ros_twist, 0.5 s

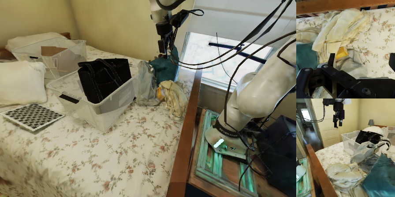R 404 -109 446, -26 -24 -93, -1 97 -25, 88. Camera 217 557 669, 31 -72 -62, -89 -44 6

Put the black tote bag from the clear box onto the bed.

twist: {linear: {x: 0.254, y: 0.012, z: -0.040}, angular: {x: 0.10, y: -0.39, z: 0.02}}
gripper: {position: 0.088}
